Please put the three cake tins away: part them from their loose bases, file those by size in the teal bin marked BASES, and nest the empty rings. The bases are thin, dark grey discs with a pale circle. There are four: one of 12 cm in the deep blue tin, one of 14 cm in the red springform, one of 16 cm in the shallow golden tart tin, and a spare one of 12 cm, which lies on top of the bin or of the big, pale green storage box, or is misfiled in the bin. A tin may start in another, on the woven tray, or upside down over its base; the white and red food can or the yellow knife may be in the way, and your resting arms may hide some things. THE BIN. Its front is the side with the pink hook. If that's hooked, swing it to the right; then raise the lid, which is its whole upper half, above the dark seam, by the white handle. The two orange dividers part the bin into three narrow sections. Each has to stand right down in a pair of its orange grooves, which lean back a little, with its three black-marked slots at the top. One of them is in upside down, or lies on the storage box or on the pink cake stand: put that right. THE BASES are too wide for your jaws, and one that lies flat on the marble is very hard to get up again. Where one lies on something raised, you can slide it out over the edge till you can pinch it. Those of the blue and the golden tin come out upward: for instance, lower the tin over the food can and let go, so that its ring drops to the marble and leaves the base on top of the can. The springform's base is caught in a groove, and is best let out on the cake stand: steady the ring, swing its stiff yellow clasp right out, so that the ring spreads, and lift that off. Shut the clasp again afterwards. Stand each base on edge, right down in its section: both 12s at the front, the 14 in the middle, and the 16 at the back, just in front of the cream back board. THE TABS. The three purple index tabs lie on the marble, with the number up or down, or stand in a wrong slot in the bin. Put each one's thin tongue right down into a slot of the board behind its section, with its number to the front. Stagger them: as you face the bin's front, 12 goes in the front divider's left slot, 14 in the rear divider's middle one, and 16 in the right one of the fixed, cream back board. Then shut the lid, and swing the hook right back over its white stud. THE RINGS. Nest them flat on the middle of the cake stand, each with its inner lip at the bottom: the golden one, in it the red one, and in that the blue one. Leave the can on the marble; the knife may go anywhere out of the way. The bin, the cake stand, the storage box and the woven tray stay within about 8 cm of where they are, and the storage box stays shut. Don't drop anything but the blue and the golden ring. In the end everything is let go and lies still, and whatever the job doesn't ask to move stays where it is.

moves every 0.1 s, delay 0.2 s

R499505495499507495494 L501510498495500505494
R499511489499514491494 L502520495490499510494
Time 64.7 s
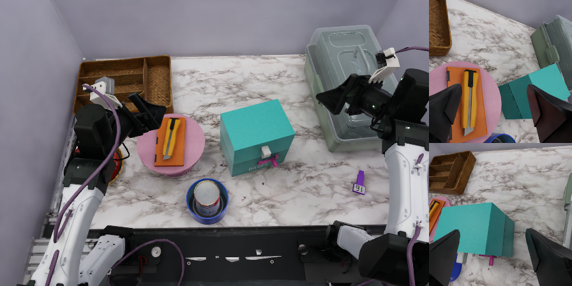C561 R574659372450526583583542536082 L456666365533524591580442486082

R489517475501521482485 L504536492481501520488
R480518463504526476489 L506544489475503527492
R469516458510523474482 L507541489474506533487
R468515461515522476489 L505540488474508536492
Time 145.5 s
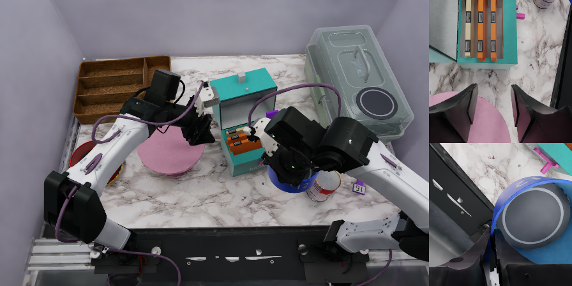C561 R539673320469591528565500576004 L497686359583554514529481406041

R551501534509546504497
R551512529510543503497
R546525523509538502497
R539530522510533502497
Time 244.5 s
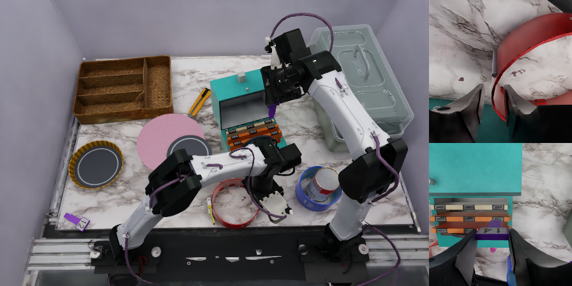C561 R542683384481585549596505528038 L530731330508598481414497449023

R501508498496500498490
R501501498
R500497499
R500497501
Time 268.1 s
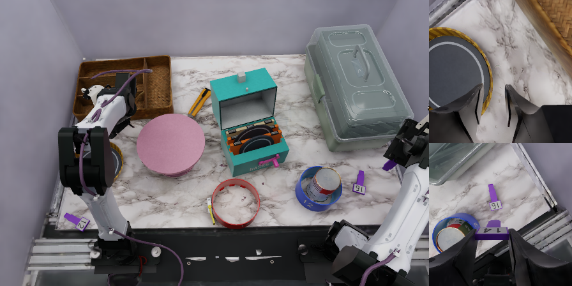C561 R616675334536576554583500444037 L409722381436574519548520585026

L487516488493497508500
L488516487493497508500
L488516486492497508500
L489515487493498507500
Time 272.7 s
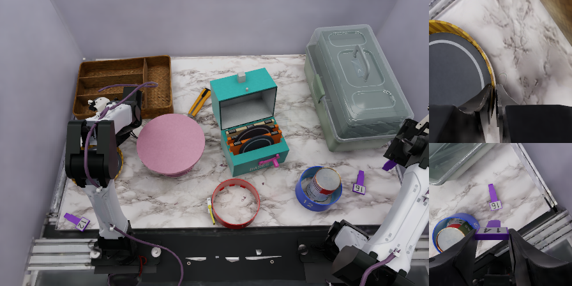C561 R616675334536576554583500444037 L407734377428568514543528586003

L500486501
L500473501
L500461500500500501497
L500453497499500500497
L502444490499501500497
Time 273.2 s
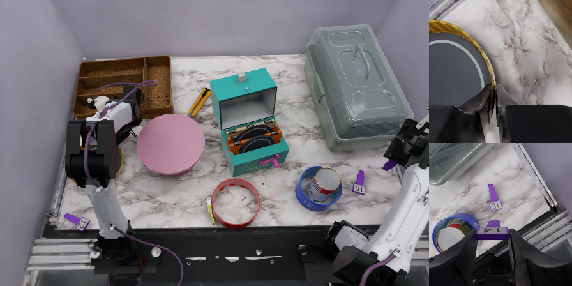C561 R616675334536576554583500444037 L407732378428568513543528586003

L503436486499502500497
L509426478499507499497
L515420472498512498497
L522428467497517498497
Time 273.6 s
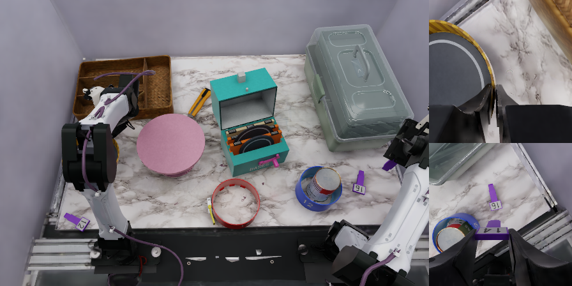C561 R616675334536576554583500444037 L407719378428569513543529585003

L526437466496520498497
L536451465495525498497
L544460465495530497497
L554470464495536497497
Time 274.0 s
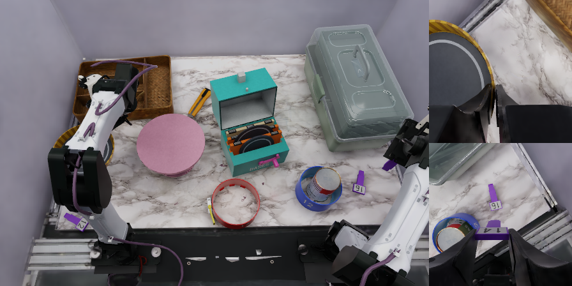C561 R616675334536576554583500444037 L413698371431569524555528578003

L557478462496540497497
L558488461495543498497
L557494463495545498497
L557497466495546499497
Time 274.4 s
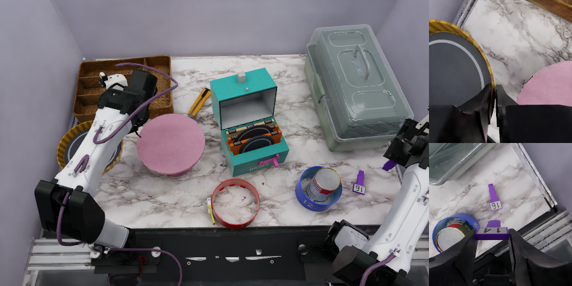C561 R616675334536576554583500444037 L430687362445571545580527554003

L556498469496547499497
L557498472497548498497
L557498473498549498497
L558497474499549497497
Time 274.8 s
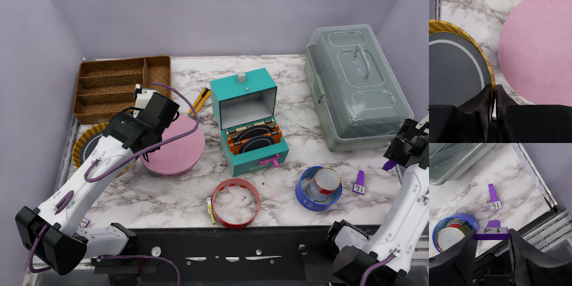C561 R616675334536576554583500444037 L448685351471573561595528512003

L560497474500550496497
L561496474500551496497
L562496474501551495497
L564492474502552494497
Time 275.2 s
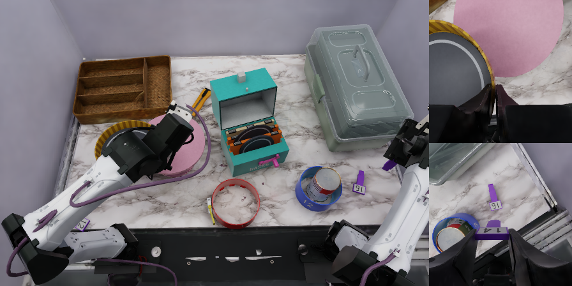C561 R616675334536576554583500444037 L464684341502576565590527466003

L566488474503552492497
L568486474503552491497
L570484473504553490497
L573483472504552490497
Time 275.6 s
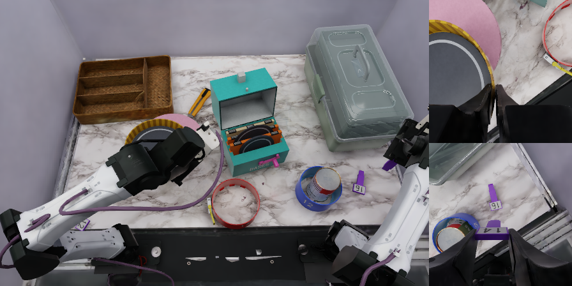C561 R616675334536576554583500444037 L478684334528577557568526432003

L576481471504552489497
L580477471504551487497
L582476471504551486497
L585477473503549485497
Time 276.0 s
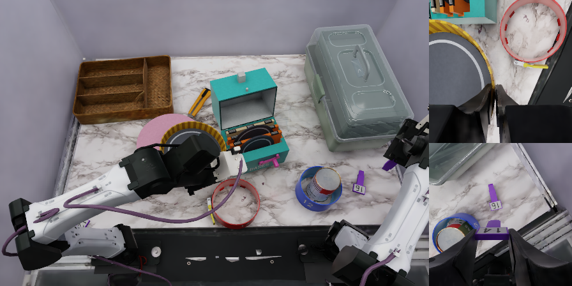C561 R616675334536576554583500444037 L496684324552579533525523406003

L588478473503548485497
L591482476503546484497
L592484478503544484497
L593488483502540484497
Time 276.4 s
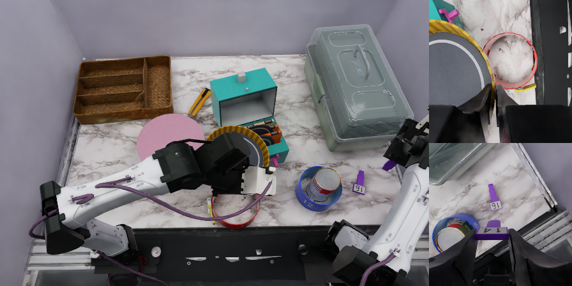C561 R616675334536576554583500444037 L517684318562578508486521403003

L594491487501537484497
L592495490501533484497
L588498491501530484497
L573500491500524485497
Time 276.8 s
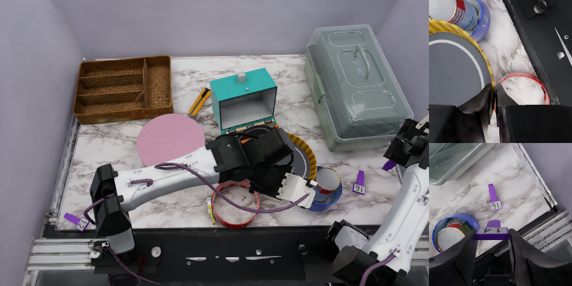C561 R616675334536576554583500444037 L542688316563576487456521413003

L560500491500519486497
L539501490499513488497
L528500490499510487497
L518501490499508488497
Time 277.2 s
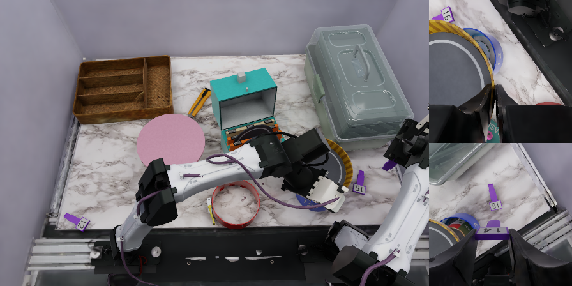C561 R616675334536576554583500444037 L562696317563574477443524422003

L513504490498507489497
L511499490498507490497
L512488490499507489497
L514479491499507488497
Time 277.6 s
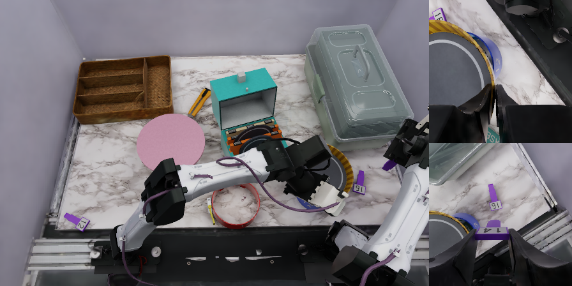C561 R616675334536576554583500444037 L564704317561575475441522422003

L513479491499506488497
L512480491498506489497
L512480491498506489497
L511480491499506490497
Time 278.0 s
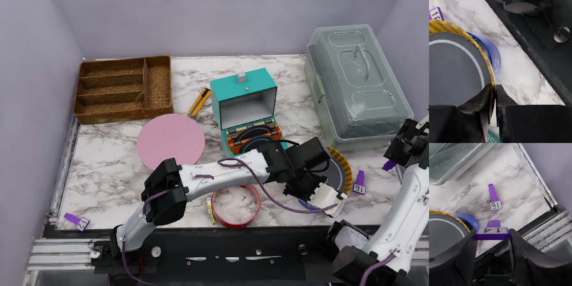C561 R616675334536576554583500444037 L564705317562574475441523423003

L508482493499505491497
L505484495500503493497
L502487497500502495497
L501489500501500497497
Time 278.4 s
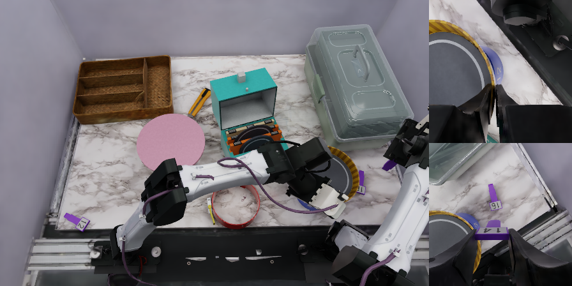C561 R616675334536576554583500444037 L567703315565570471439525425003

L500493501
hold
L499502501
L499503501
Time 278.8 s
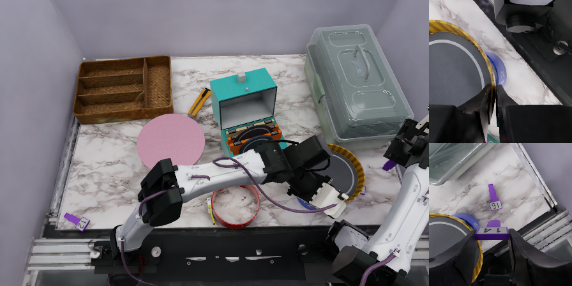C561 R616675334536576554583500444037 L568699314568567470439528426003

L499503501
L499503501
L499503502
L499503502
L499503502
L499503502
L499502501
L499502501
L499502501
hold
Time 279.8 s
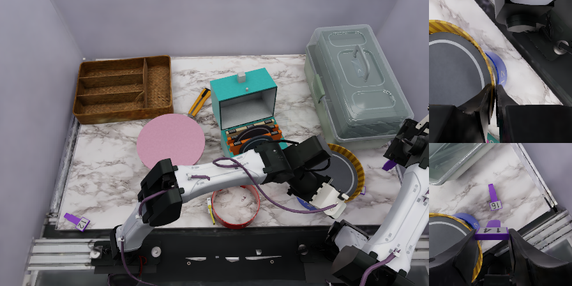C561 R616675334536576554583500444037 L567699314568568471439529426003

hold
hold
hold
hold
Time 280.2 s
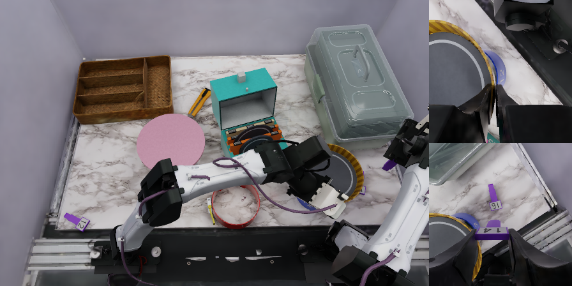C561 R616675334536576554583500444037 L567700314567568471439528426003

L502503500
L503506500500500499497
L503510500
L504514500501500499497
L503518500
L503519500
L502520500
L502519499500501500497
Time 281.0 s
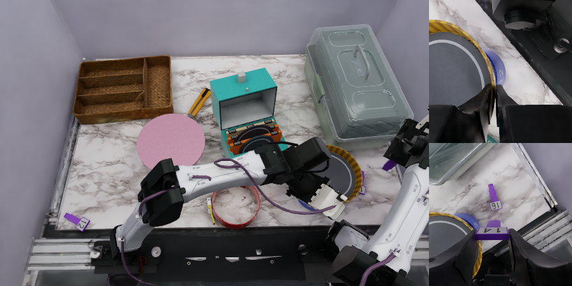C561 R616675334536576554583500444037 L567702315567568471439528426003

L502515499
L503509499
L503509499
L503509499
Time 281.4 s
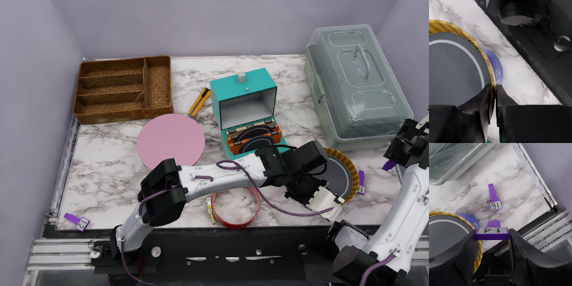C561 R616675334536576554583500444037 L567705314566569471439527426003

L502509499
L501507499
L501506499
L501505499
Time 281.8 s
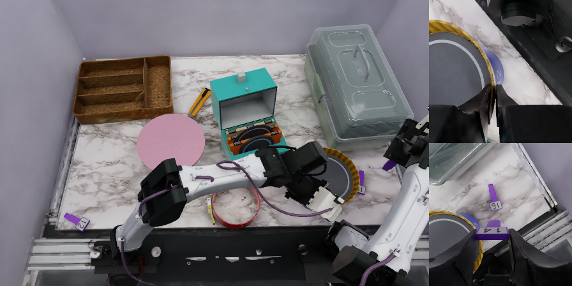C561 R616675334536576554583500444037 L567706315567568471439528426003

L500505499
L499504499
L499502499
hold
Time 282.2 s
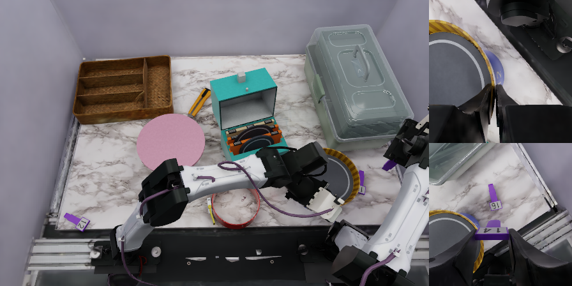C561 R616675334536576554583500444037 L568707315567568471439529426003

L498501499
L498501499
L498501499
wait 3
L499500499500500500515
L499500499500500500515
L499500499500500500514
hold
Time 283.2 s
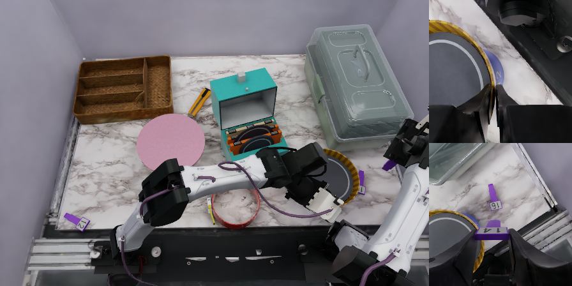C561 R616675334536576554583500444037 L568708315567568471439529426009

hold
L500498499
L500498499
L500498499
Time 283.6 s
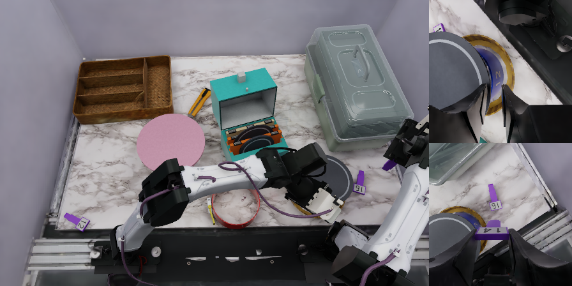C561 R616675334536576554583500444037 L567708314567569471439529426017

L500498500
L500498501
L500498501
L500498501
L500498501
L500498501
L500498501
L500498501
L500498501
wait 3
L497486498
L494475495
L492466492501501498500
L491456490501502496500
L491451492504506487500
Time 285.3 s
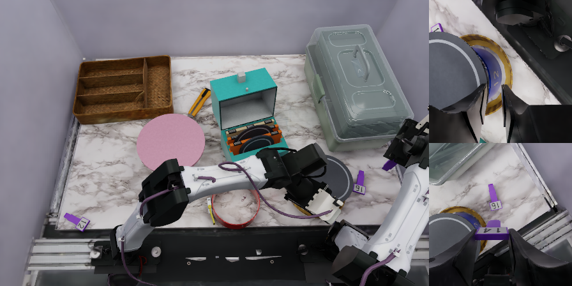C561 R616675334536576554583500444037 L567707314566569471438528427017

L492453495507509480500
L487464501511512473508
L484474507515514468508
L482482513520516463510
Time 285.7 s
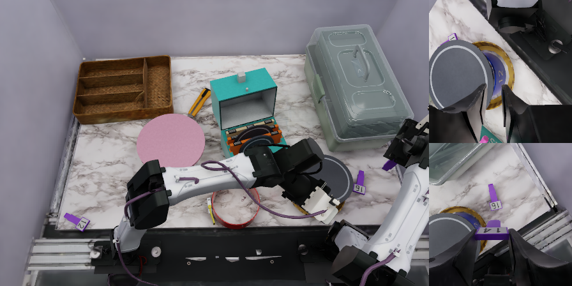C561 R616675334536576554583500444037 L563695311572563470438536430018

L482482519524516458505
L481482520528516456507
L480481517531516455505
L481482515531514459507
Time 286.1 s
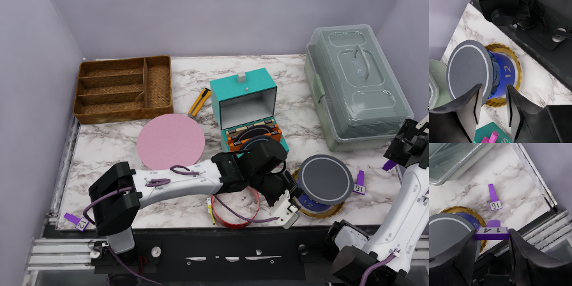C561 R616675334536576554583500444037 L553696314582546467444561444029

L481483513530511462500
L488485512527509467505
L494487510525508471500
L507492512525508472505
